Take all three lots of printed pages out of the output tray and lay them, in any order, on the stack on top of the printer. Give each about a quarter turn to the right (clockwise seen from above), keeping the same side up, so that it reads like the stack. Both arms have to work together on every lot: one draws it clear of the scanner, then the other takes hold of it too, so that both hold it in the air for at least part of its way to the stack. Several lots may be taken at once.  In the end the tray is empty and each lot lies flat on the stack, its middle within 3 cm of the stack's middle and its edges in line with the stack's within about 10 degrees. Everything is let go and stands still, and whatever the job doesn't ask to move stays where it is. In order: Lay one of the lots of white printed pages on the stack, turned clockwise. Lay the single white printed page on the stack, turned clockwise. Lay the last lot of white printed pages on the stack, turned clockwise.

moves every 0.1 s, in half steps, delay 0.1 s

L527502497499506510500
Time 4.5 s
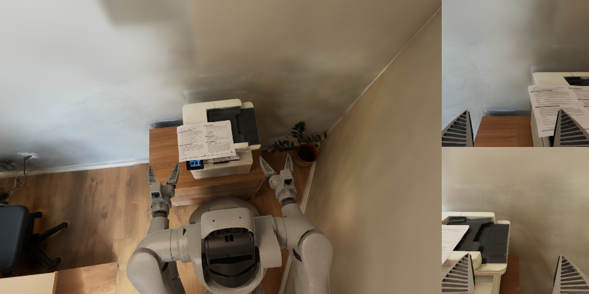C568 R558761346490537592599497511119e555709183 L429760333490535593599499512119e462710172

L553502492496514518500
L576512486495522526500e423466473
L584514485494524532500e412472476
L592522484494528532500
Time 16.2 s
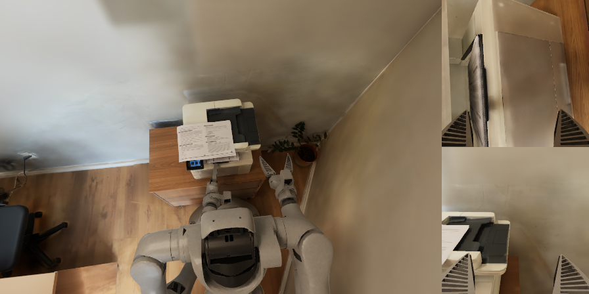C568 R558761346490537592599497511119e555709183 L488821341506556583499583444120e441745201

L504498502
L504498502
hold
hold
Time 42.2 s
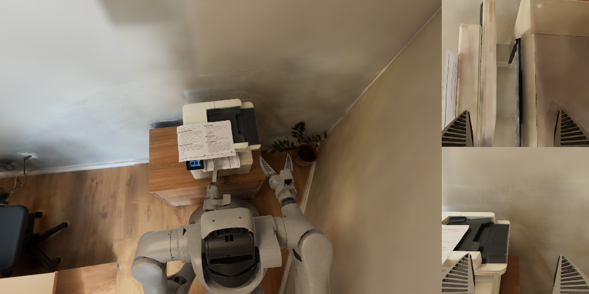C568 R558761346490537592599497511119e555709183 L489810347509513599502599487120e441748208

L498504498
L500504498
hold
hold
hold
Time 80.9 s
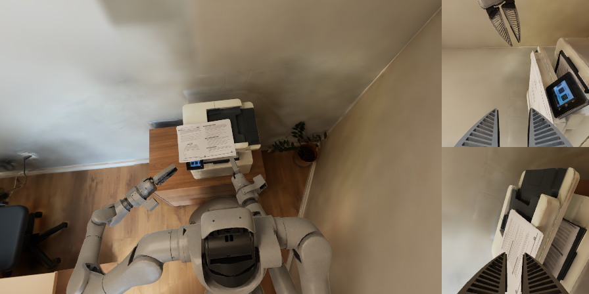C568 R511766344474537589538589474022e555715186 L441766332576500565500600499042e382709218

R602462526527490437500e497488494
R597468517524488430500e499488494
R592478508518486428500e499486494
R587492498512484427500e501486492
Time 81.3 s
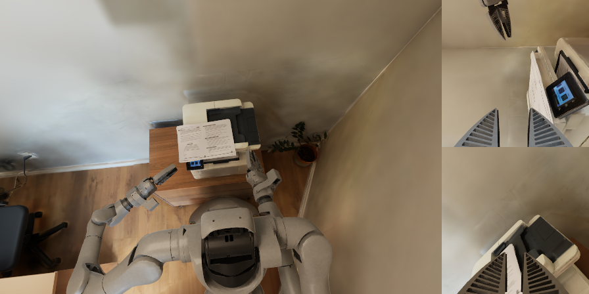C568 R530758349482529594572569493022e555714185 L441766332576500565500600499042e382709218

R582504491506484430500e501484492
R578514485499484436500e501486492
R572518482497486441500e501486494
R565520481493490451500e501488494
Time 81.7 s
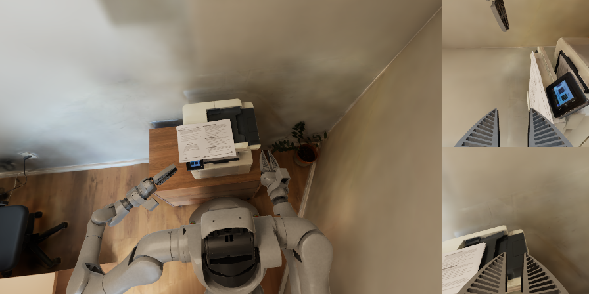C568 R549758348487532594598520507022e555711184 L441766332576500565500600499042e382709218

R550518483494494465500e500490496
R531514489496496479500e500494498
R515508494497498492500e500498500
R506506497
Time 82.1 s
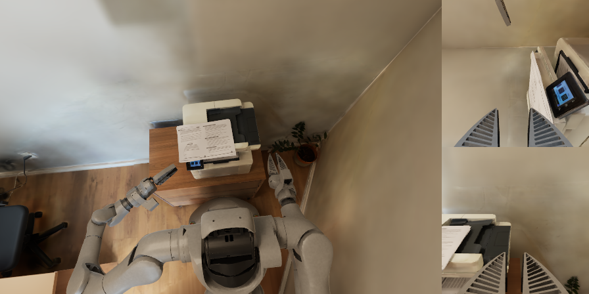C568 R557760346490536593599499511022e555709183 L441766332576500565500600499042e382709218

R504504498
R502504498
R502504498
R502504498
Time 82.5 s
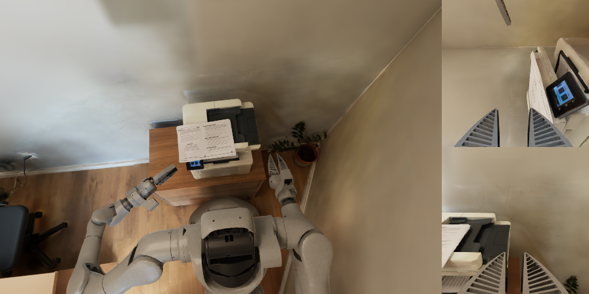C568 R558760346490537592599498512022e555709183 L441766332576500565500600499042e382709218

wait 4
L531500495496494502540
L559502491489488505540
L593506480483484504540
L605510476481482506540
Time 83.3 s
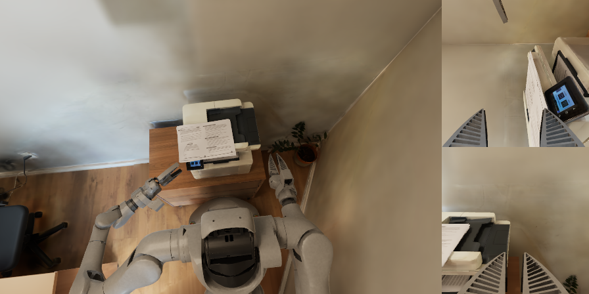C568 R558760346490537592599498512022e555709183 L449766332572506569497600495084e385708210

L609512480479480508530
L606516488477478509513
L598538491479480508500
L583554497481480508500
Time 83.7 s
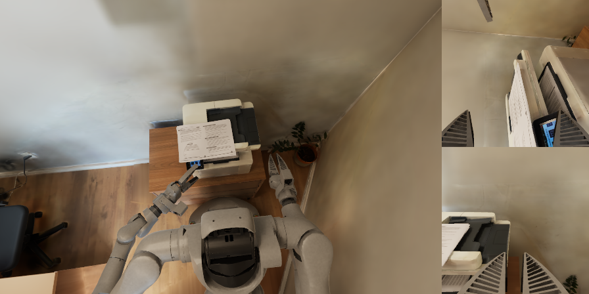C568 R558761346490537592599498512022e555709183 L470772328562523575491597478118e395709195

L564572503483480510500
L555576508485480508500
L541586511485476510500
L533592512485472510500
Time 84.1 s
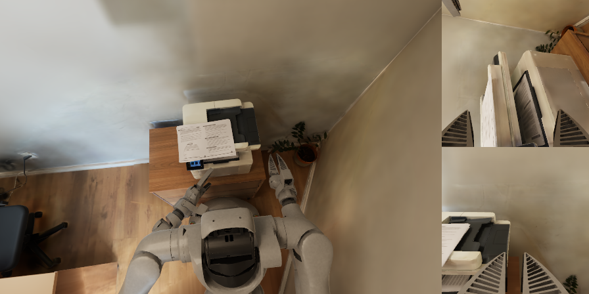C568 R558761346490537592599498512022e555709183 L485789327550537578487593464118e407719190

L518588522483466510500
L507584529483464508500
L499574546485462508500
L498574554485462508500
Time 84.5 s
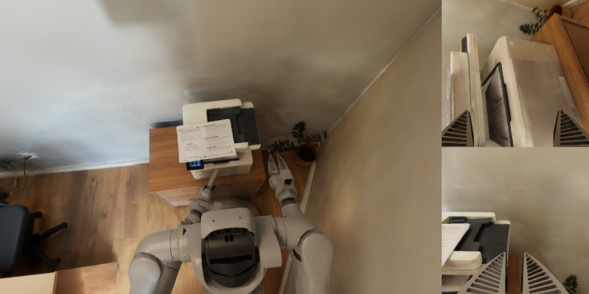C568 R558761346490537592599498512022e555709183 L489805329532549581488587453118e424730189

L496558556487466505500
L494548550490472503500
L496532536494480501500
L499522526496486502500
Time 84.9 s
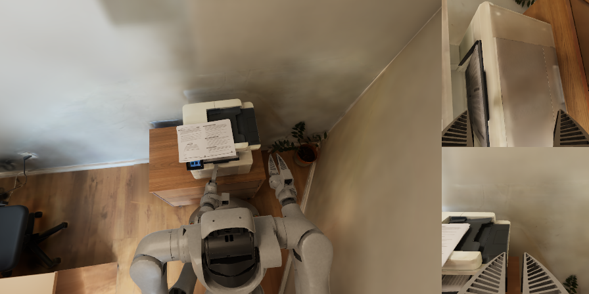C568 R558761346490537592599498512022e555709183 L488819339510558581496581442118e445741196

L500510514498492500500
L501502506
hold
hold
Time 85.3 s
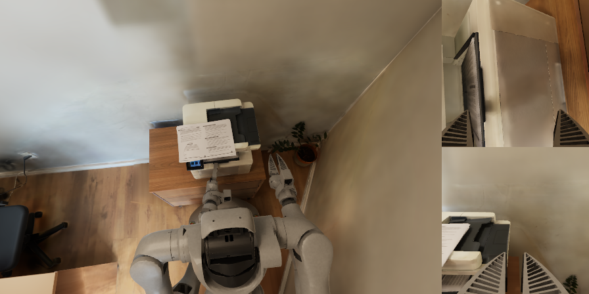C568 R558761346490537592599498512022e555709183 L488821342506559580499581441118e450743199

hold
L499502512490500501500
L498504522480500502500
L498494538480500502500
L498494540480500500500
L495502562490502501500
